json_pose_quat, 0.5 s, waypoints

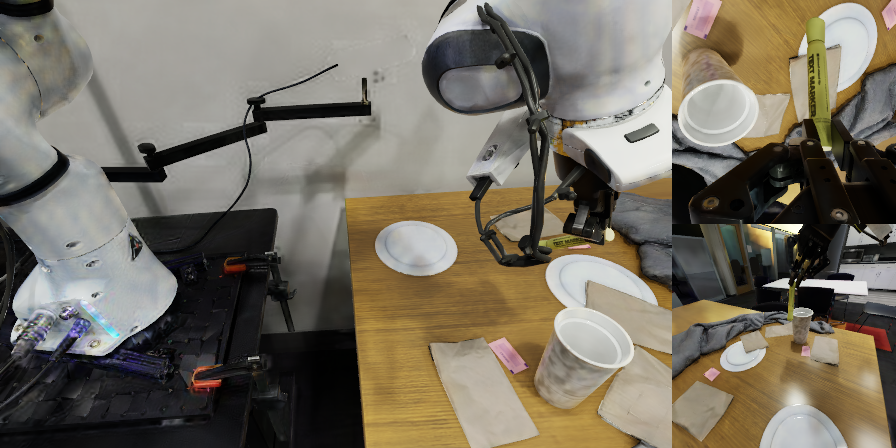R 659 -46 268, 43 11 -90, 63 68 38, 17. Camera 327 -367 572, 1 78 -63, 100 -6 -6
{"arm": {"position": [0.659, -0.046, 0.268], "rotation": [0.184, 0.376, 0.898, 0.136], "gripper": 0.017}}

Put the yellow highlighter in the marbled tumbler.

{"arm": {"position": [0.660, -0.128, 0.292], "rotation": [0.306, 0.123, 0.943, -0.045], "gripper": 0.000}}
